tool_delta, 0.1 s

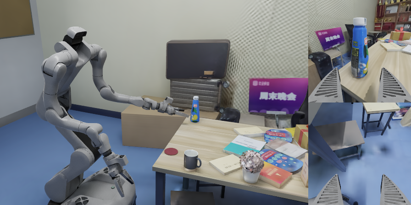R -158 1036 1339, 46 87 -19, -34 -2 -94, 119. L 258 850 2070, 93 32 18, 19 0 -98, 119. Base. Camera 930, 0 34 94, 100 0 0

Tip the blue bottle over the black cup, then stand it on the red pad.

R500500500500500500499 L509499542 B500500500
